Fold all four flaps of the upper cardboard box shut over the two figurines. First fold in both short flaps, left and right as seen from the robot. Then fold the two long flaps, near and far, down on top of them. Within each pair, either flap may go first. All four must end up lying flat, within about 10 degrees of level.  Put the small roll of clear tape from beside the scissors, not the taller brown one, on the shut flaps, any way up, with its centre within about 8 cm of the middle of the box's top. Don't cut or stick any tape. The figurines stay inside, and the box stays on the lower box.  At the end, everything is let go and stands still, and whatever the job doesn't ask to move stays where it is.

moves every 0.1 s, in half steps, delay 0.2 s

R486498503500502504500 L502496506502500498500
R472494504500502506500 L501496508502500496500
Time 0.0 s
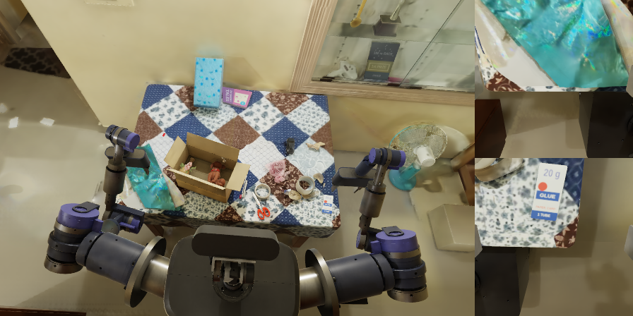C560 R624798380499600501600501497090e630783320 L392796397499600500600501493090e382782341

R446492506503504512488 L505490518503504490488
R425488511505506518488 L510484525503504486488
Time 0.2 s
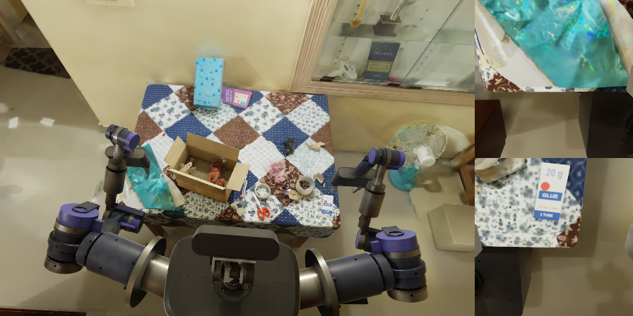C560 R622798380497600501600503495090e628783321 L393795398501600500600499493090e382781342

R403484515506508524483 L514478533505504482483
R387482518506510526486e430502509 L517474539507506478486
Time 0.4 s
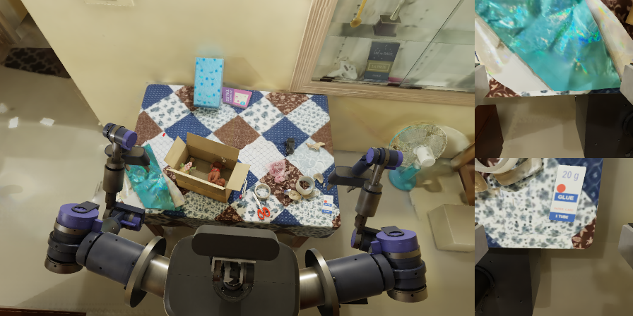C560 R614797381491600503599510492079e622783322 L395793401507600502599494490080e383780344

R381482518506508528483e428502503 L517472541507506478483
R381480518506508528485 L517472543508506477485e492484525
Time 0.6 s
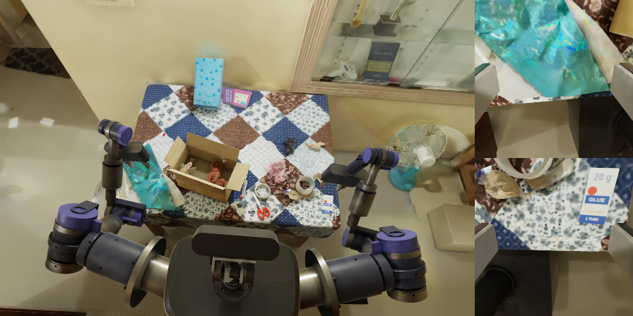C560 R602795383481598506597520487067e615784322 L397790405515599504598485487067e384779347

R381480518506510528482 L517472543508506477482e488486523
R381480518508510528485 L517472541507506478485
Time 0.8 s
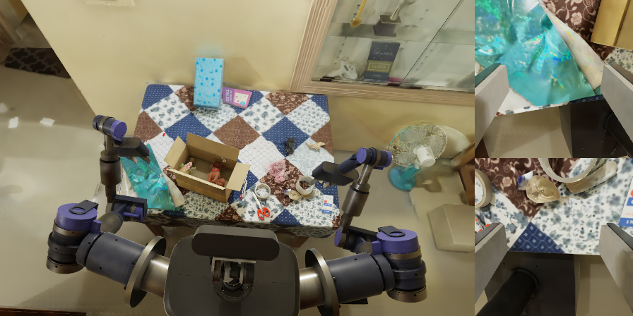C560 R589793385471595509594530484054e606784322 L400787410524597506596477484054e384777350

R381480518508510528482 L517472541507506478482
R381480518506510528485 L517472541507506478485
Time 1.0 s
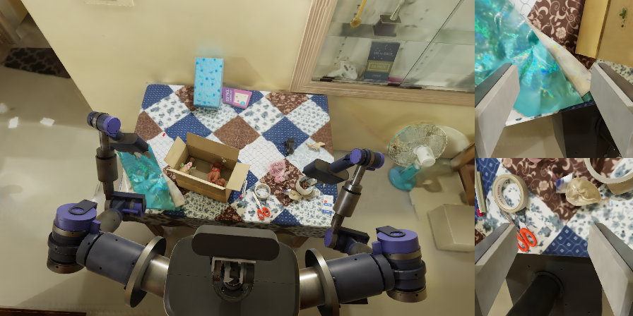C560 R576791388462592513590540481041e596783320 L402784414533594508593469481041e384775353

R381480516506510528483e442498468 L517472541507506478482
R381480516506510528486e455500461 L517472541508506477485
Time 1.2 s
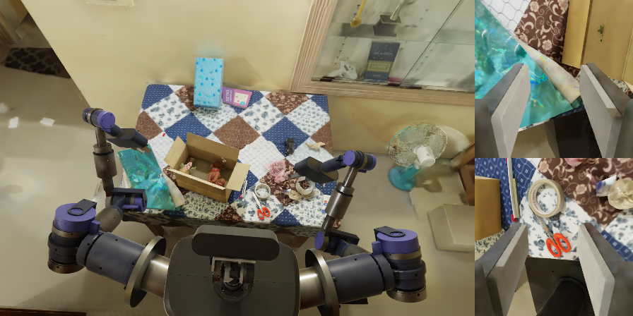C560 R563789390454587518584550478027e588783317 L405780418541591509589461477028e385774356

R401484513505506522490 L515476537507504480490
R414486510505506520492 L510482531505504484493
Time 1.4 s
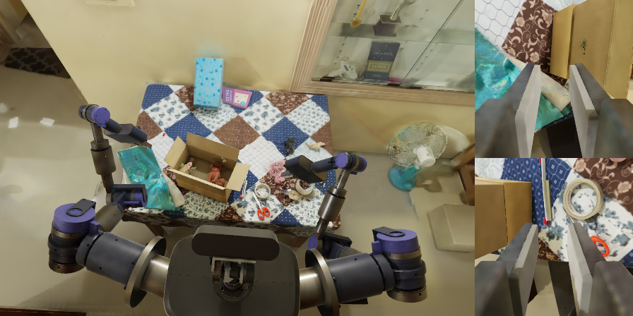C560 R551787393446581522577559475015e582783314 L407777423549586510585455473015e385772358

R440490508503504514492e499506478 L505488520503502490493
R460494503503502508495e526512492 L501492512502500494494
